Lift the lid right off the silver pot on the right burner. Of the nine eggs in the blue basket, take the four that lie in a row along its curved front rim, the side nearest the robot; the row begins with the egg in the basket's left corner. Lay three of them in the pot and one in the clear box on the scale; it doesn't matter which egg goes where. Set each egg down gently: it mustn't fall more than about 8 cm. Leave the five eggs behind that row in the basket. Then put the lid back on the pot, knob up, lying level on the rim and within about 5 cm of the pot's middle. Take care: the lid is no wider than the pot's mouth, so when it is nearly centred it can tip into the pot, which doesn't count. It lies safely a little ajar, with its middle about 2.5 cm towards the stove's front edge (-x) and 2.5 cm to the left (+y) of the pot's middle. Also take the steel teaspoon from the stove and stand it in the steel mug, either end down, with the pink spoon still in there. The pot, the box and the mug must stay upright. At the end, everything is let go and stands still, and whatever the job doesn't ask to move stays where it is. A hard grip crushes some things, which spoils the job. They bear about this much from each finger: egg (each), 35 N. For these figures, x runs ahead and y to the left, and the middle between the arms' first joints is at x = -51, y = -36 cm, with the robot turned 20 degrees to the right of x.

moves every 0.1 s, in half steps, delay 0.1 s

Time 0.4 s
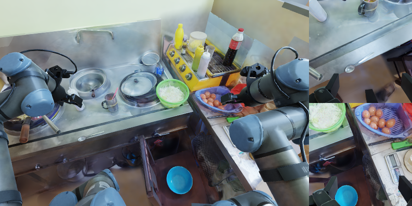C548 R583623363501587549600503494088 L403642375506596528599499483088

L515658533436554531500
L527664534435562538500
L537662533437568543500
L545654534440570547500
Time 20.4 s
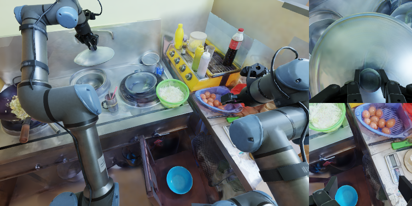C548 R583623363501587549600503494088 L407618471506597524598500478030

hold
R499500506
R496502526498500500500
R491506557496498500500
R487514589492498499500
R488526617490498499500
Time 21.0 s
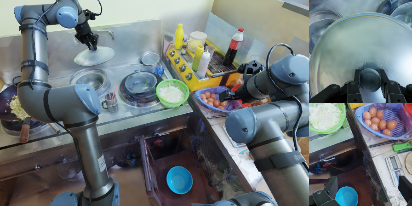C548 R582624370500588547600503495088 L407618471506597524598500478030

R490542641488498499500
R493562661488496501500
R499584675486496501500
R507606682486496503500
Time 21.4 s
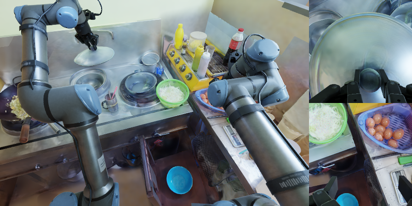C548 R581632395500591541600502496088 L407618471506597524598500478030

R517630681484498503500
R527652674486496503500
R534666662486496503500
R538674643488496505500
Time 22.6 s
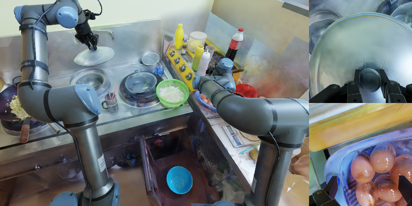C548 R594698454494597523600507499088 L407618471506597524598500478030

hold
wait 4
R500502500500500502467
R500504498500500502467
R500506498500500500469
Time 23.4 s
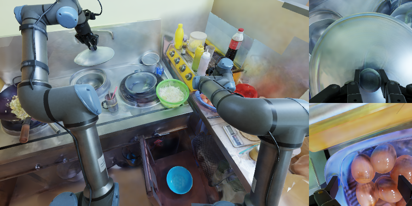C548 R594699454493597523600507499078 L407618471506597524598500478030

R500506498498500500486
R500506498
R500506498
R500506498
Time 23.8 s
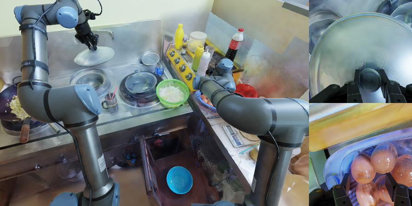C548 R593699454493597523600508499055 L407618471506597524598500478030

R500508498
R500508498
R500506498
R500506498
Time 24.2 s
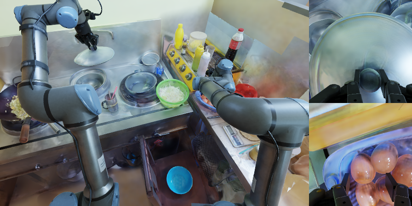C548 R593700454493597523600508499055 L407618471506597524598500478030

R500506498
R500506500500502500500
R500506502
R500508502
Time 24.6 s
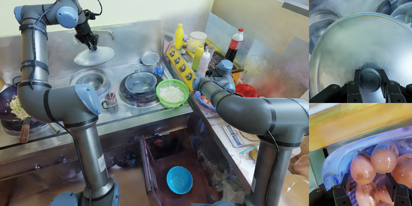C548 R593701454493597523600508498055 L407618471506597524598500478030

R498506500
R498506500
R498506500
R500506502
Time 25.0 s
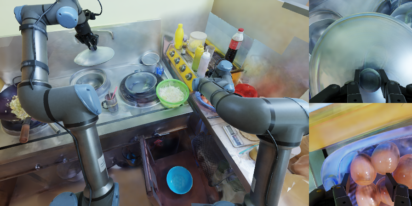C548 R593702454493597523600508498055 L407618471506597524598500478030

R500506502
R500506502
R500504502500502500500
R500504502
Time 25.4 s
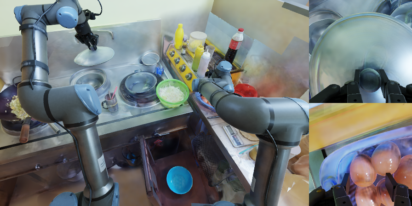C548 R593703455493597523600508498055 L407618471506597524598500478030

R500504500
R498506502
R498506500
R498506502
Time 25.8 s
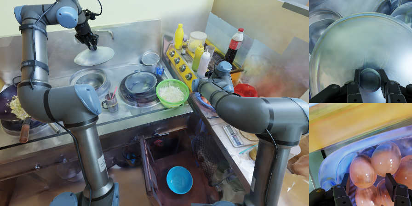C548 R593704455493597523600508497055 L407618471506597524598500478030

R500504502
R500506502500502500500
R500506502
R500506502
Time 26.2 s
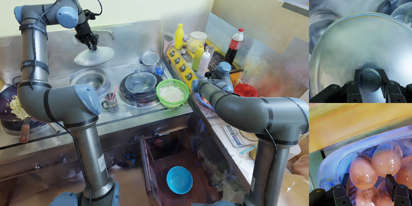C548 R593705455493597523600508497055 L407618471506597524598500478030

R500506500
R500506500
R500506500
R500508500
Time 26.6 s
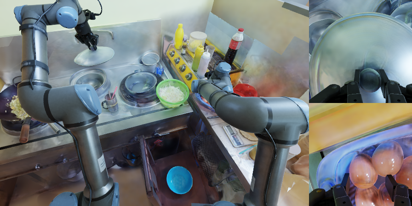C548 R593706455493597523600508497055 L407618471506597524598500478030

R498508500500502500500
R498508500
R498508500
R500508500
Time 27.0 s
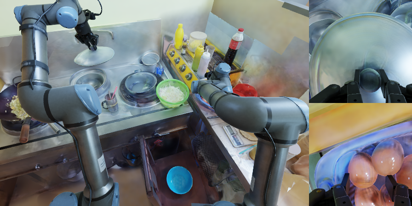C548 R593707456493597523600508496055 L407618471506597524598500478030

R498508500
R498508500
R498508500
R500508500498502500500
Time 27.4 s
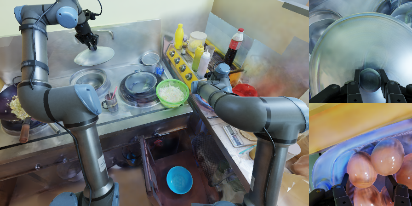C548 R593708456493597523600508496055 L407618471506597524598500478030

R500506500
R498506500
R498506502
R498506502
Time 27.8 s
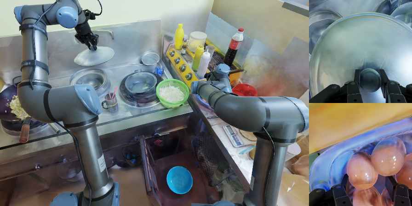C548 R593709456493597523600508495055 L407618471506597524598500478030

R500506502
hold
hold
hold
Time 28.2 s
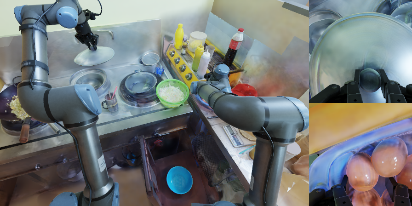C548 R593710456493597523600508495055 L407618471506597524598500478030

hold
R500500500500500502470
R500500500500500502470
R500500500500500500472
R500500500500500500486
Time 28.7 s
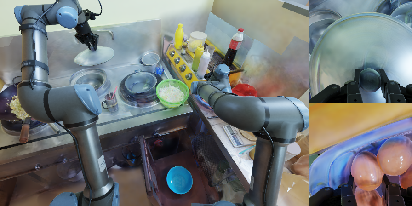C548 R593710456492597523599509495039 L407618471506597524598500478030

R500500500500500500486
R500500500500500500486
hold
hold
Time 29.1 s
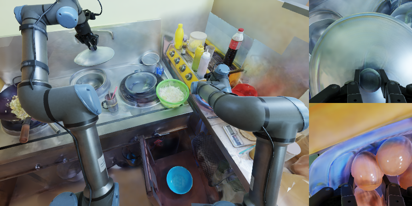C548 R593710456493597523599509495039 L407618471506597524598500478030

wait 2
R500488496
R501474494
R505448486
R507430483
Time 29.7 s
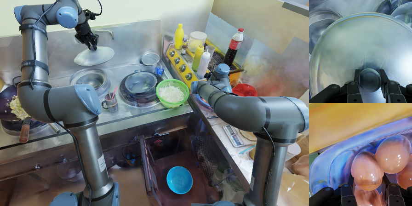C548 R593708455493597522600508495039 L407618471506597524598500478030

R519410468496500498490
R530402455492500497490
R545402440488500495490
R553410433487500493490
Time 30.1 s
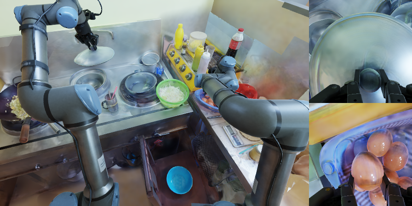C548 R597693449494598518600507495039 L407618471506597524598500478030

R558418429487500493490
R558418429487500493490
R549430440490500495490
R542440450492500495490
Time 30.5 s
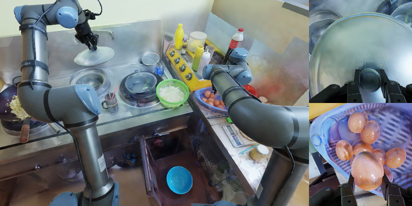C548 R607679436499600510600502494039 L407618471506597524598500478030

R524464472
R511480487
R500494500
R498494500
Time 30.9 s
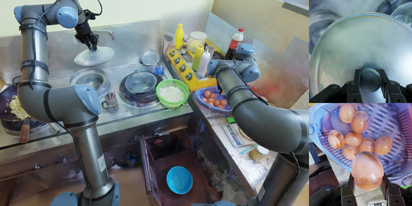C548 R611674431501600507600500494039 L407618471506597524598500478030

R498494500
R500496500
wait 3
R530500475
R601506411
R676518323
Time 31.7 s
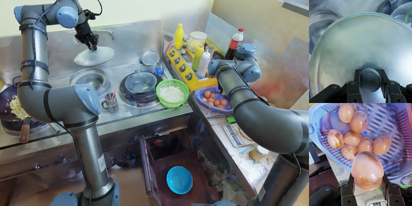C548 R614673429501600507600500494039 L407618471506597524598500478030

R707526260
R631520333
R596518350
R559518395
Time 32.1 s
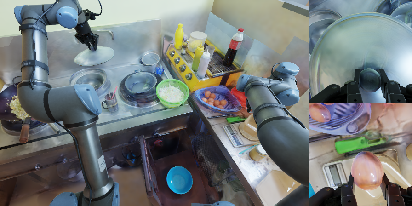C548 R643677395501600507600500494039 L407618471506597524598500478030

R550516407
R510504479
hold
hold
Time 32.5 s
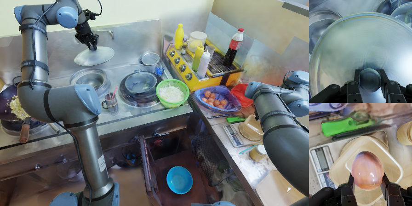C548 R650678383501600507600500494039 L407618471506597524598500478030

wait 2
R500528500
R502588500
R502640498
R500630494
R500570494
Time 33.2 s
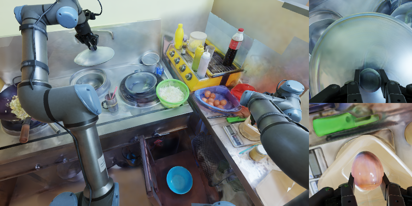C548 R650694383501600507600500494039 L407618471506597524598500478030

R500520498
hold
hold
hold
R500502500500498500514
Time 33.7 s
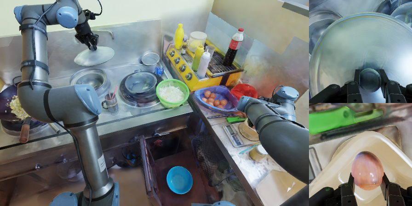C548 R650700382500600507600500494039 L407618471506597524598500478030

R500500500500498500508
R500500500500500500508
hold
hold
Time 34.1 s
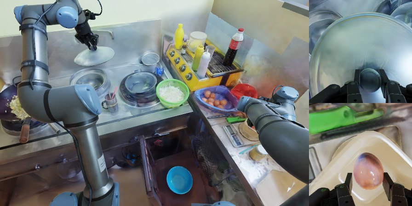C548 R650700382500600507600500495047 L407618471506597524598500478030

hold
hold
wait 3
R500486500
R500472500
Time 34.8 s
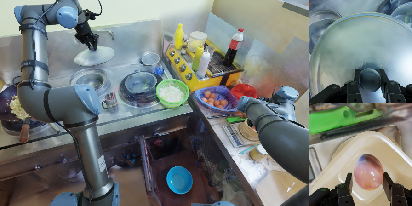C548 R650700382500600507600500494047 L407618471506597524598500478030

R500442504
R499422506
R478404526500512500500
R459400544498526500500
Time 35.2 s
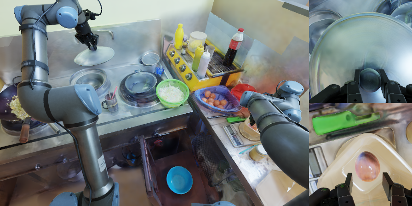C548 R650690383500600506600500494047 L407618471506597524598500478030

R439406567498538500500
R434416576498540500500
R429424582498542500500
R428428580498542502500
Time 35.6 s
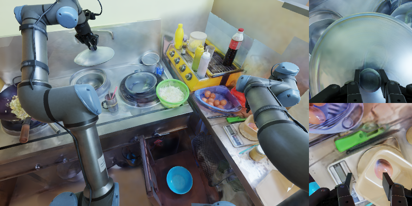C548 R639674394501600505596500472047 L407618471506597524598500478030

R428430580498542502500
R426430580498540502500
R426430580496540500500
R426428580496542500500
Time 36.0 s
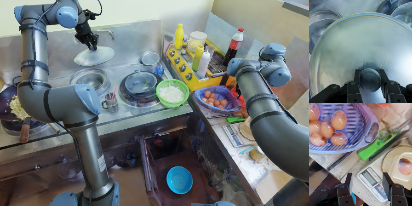C548 R626661409501600503585501448047 L407618471506597524598500478030

R438438569498536500500
R447448559498530500500
R470474531500516500500
R487488515500508500500
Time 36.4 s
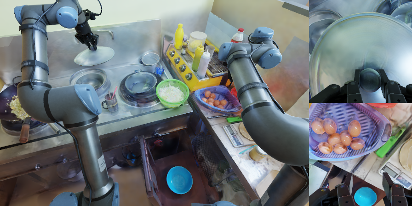C548 R615650421501600501572500431047 L407618471506597524598500478030

hold
R500496500
hold
hold
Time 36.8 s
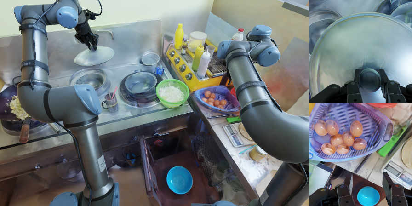C548 R615650422501600501571500429047 L407618471506597524598500478030

R488526521500504500500
R458600572500512502500
R416694623498524502500
R383758638498532502500
R417678585498522500500
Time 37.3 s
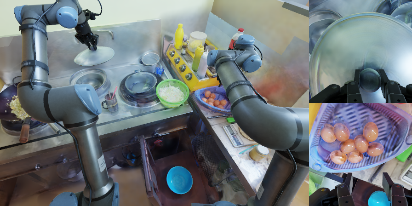C548 R605671436500600501564501423047 L407618471506597524598500478030

R425660560498520500500
R447612537498514500500
R456594530498510500500
R489526507
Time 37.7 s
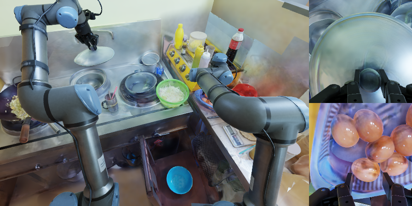C548 R592699447500600500554500416047 L407618471506597524598500478030

hold
hold
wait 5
R500502500500502500509
R500504500500502500509
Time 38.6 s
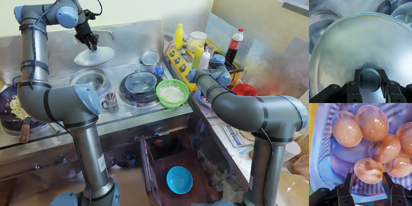C548 R591701448500600500554500416047 L407618471506597524598500478030

R498506500500502500508
R498506500
R498506500500502500500
R500506500
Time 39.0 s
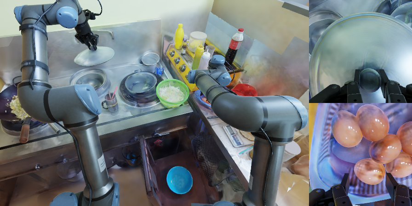C548 R591702448500600500553500415056 L407618471506597524598500478030

R498508500
R498506498
R498506498500502500500
R500506498
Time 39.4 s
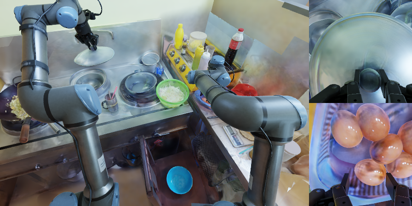C548 R591703448500600500552500415056 L407618471506597524598500478030

R500506500500504500500
R500506500
R500506500
R500506500
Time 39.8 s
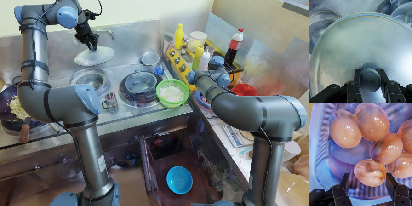C548 R591704448500600500551500414056 L407618471506597524598500478030

R500506500500502500500
R500508500
R500508500
R500508500500502500500
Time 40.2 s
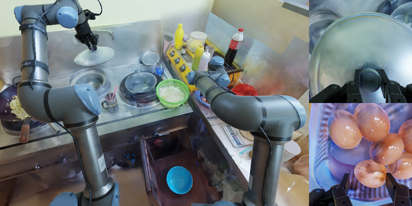C548 R591705448500600500550500413056 L407618471506597524598500478030

R500506500
R500506500500504500500
R500506498
R500508498
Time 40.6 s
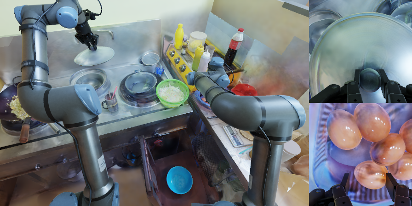C548 R591706448500600500549500413056 L407618471506597524598500478030

R500508498
R500506500500502500500
R500506500
R500508500500504500500
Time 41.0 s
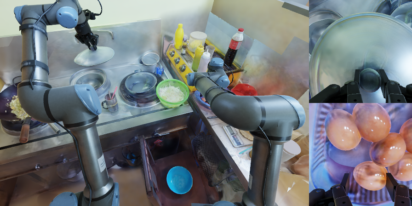C548 R591707448500600500548500412056 L407618471506597524598500478030

R500508500
R498508500
R498506500
R500508500500502500500
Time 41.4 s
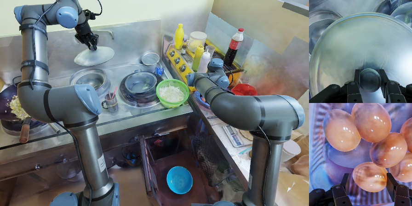C548 R591708448500600500547500412056 L407618471506597524598500478030

R500508498
R500508498
R500506500500502500500
R500506500
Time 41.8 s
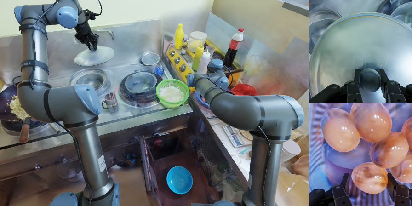C548 R591709448500600500546500411056 L407618471506597524598500478030

R500506500500504500500
R500506500
R500506500
R500504500
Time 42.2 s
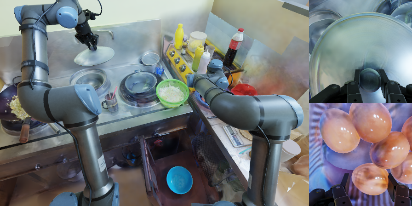C548 R591710448500600500544500410056 L407618471506597524598500478030

hold
hold
hold
R500502498500500500469
R500500500500500500469
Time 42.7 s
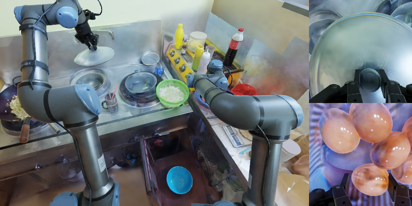C548 R591710448500600500544500410055 L407618471506597524598500478030

R500500500500500500471
R500500500500500500477
R500500500500500500477
R500500500500500500477
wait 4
R500486500
R500472500
